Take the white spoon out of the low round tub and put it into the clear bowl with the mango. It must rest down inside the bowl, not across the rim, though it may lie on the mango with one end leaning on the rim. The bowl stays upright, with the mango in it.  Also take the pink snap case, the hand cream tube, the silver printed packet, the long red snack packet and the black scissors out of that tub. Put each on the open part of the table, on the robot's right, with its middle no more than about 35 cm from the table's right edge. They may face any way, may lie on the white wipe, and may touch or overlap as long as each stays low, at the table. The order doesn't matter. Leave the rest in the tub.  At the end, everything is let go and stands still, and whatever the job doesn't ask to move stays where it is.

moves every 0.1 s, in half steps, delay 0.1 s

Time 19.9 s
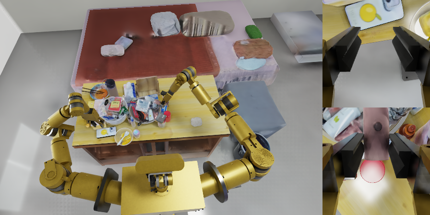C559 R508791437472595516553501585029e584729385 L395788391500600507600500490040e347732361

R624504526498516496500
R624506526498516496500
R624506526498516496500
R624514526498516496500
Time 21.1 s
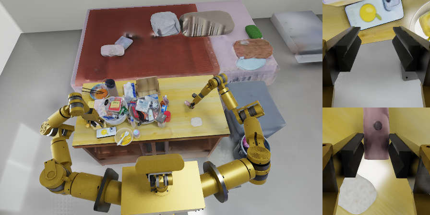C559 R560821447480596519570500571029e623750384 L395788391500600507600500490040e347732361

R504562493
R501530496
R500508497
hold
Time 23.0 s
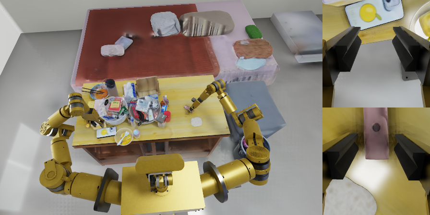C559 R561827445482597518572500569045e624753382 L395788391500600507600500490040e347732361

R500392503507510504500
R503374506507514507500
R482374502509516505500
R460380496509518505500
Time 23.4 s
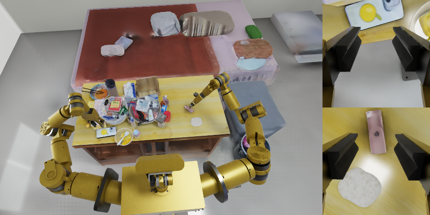C559 R561803445481595524579500561045e622746385 L395788391500600507600500490040e347732361

R419406487510518507500
R392434481510518504500
R373462474507516504500
R363480470507514504500
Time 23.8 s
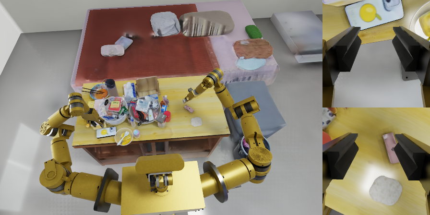C559 R542788442482593533588500547045e607740387 L395788391500600507600500490040e347732361

R365494466506512503500
R362498463506512503500
R363500464506512503500
R365500463506512503500
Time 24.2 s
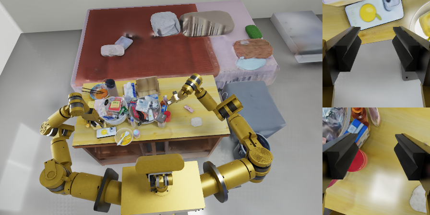C559 R515788436486591539593499536045e583737383 L395788391500600507600500490040e347732361

R366500461506512503500
R364500460503512503500
R376518463503512503500
R387534462504510501500
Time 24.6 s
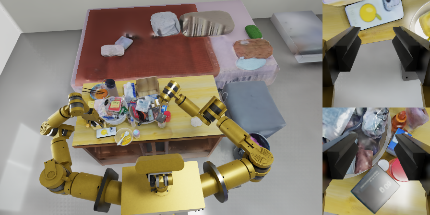C559 R489790431489589545597500525045e562732373 L395788391500600507600500490040e347732361

R434556471
R481572482
R498546496
R503516497
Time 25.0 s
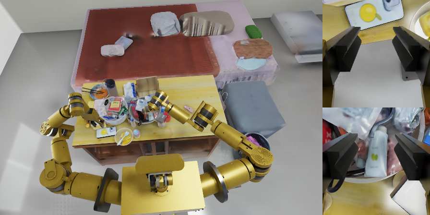C559 R480801427489588545597500523045e553732365 L395788391500600507600500490040e347732361

hold
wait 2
R500518503
R500534503
R501550499
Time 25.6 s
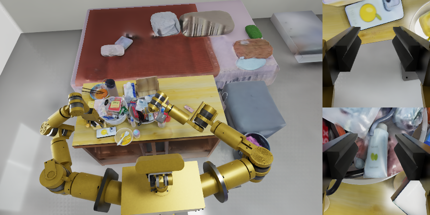C559 R479804428489588546597500523045e553734365 L395788391500600507600500490040e347732361

R500560500
R501554499
R503542497
R501522499
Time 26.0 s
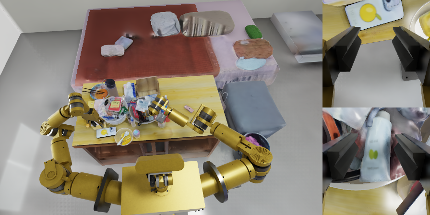C559 R479814428489588546597500523045e554739364 L395788391500600507600500490040e347732361

R503508497
hold
hold
hold
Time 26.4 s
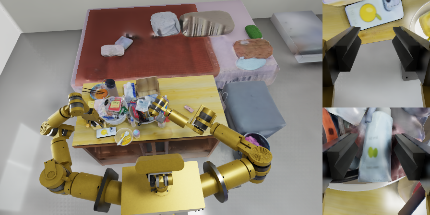C559 R479815428489588546597500523045e554740364 L395788391500600507600500490040e347732361

hold
R500498500500500500494
R501498499500500500494
R500498500500500500489
R500498500500500500489
R499498499500500500489
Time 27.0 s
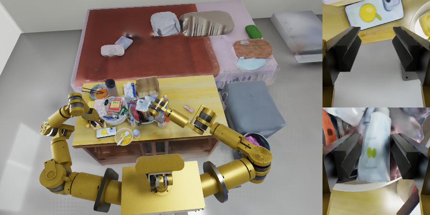C559 R480815428489588546597500523037e554740364 L395788391500600507600500490040e347732361

R500500500500500500489
R499498499500500500494
R500498500500500500494
R500498500500500500494
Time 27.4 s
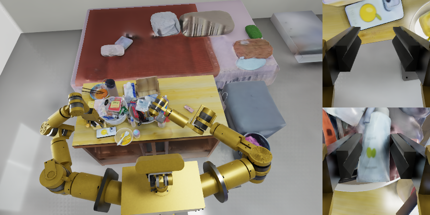C559 R480815428489588546597500523035e554740364 L395788391500600507600500490040e347732361

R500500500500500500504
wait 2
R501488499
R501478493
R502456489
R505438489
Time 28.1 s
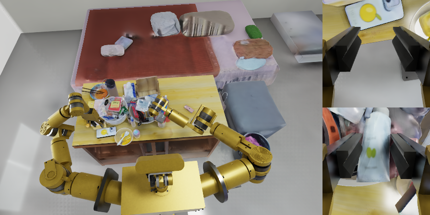C559 R480811426490589545597500523035e554738365 L395788391500600507600500490040e347732361

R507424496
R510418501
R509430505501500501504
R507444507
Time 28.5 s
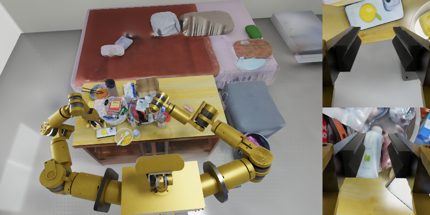C559 R482797425490589545597500523027e555733366 L395788391500600507600500490040e347732361

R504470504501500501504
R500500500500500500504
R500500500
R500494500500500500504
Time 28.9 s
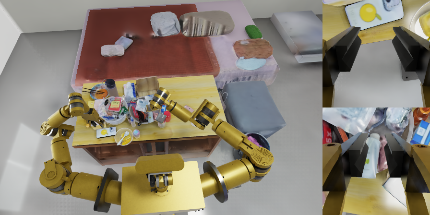C559 R483792426490589545597500522018e555730367 L395788391500600507600500490040e347732361

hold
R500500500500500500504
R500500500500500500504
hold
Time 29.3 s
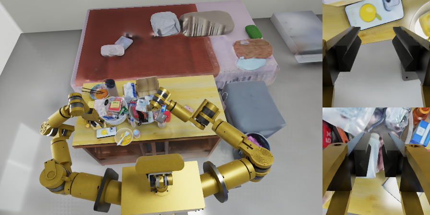C559 R483791426489588546597500523011e555730367 L395788391500600507600500490040e347732361

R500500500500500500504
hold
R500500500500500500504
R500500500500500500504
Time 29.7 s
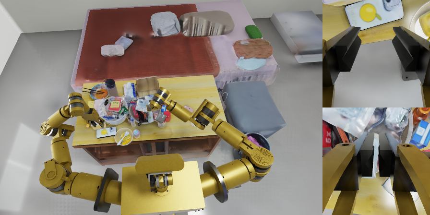C559 R483791426489588546597500523004e555730367 L395788391500600507600500490040e347732361

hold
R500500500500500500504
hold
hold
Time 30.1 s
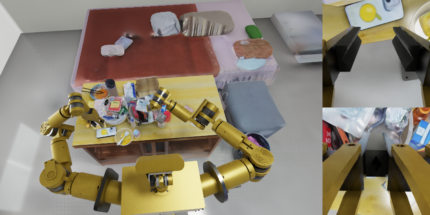C559 R483791426489588546597500523000e555731367 L395788391500600507600500490040e347732361

hold
R493520496500500500540
R488540492500500500540
R487546488500500500536
R486544489500500500517
R491526492500500500505
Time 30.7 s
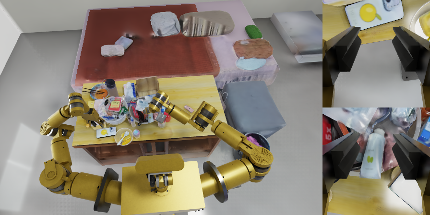C559 R480799424489588546597501523044e554734366 L395788391500600507600500490040e347732361

R497508494
hold
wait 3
R502518507500506500500
R503534514500512500500
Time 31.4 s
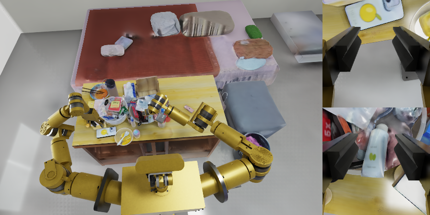C559 R480801424489588546598500522044e553735365 L395788391500600507600500490040e347732361

R503554511499510499500
R502566507499508499500
R503556500
R501542496
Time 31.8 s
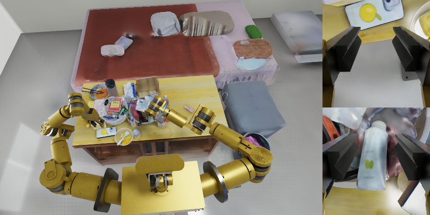C559 R480813427493588547599500514044e551736362 L395788391500600507600500490040e347732361

R501522499
R501506499
hold
hold
